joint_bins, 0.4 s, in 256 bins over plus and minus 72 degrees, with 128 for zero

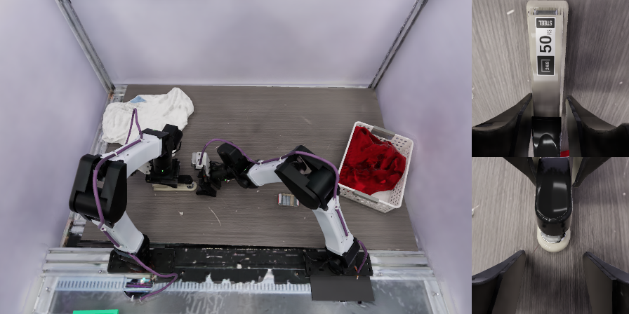R joints 49 124 67 24 -37 -21, 264 146 20, -3 90 -43, 100 2 -2, 62. L joints -16 96 59 -57 -12 -107, 265 232 39, -1 20 -98, 100 2 -1, 32. Camera -166 -1 948, 50 2 -86, 1 -100 -1

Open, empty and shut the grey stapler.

129 131 132 128 129 129 157 128 128 128 128 127 128 91
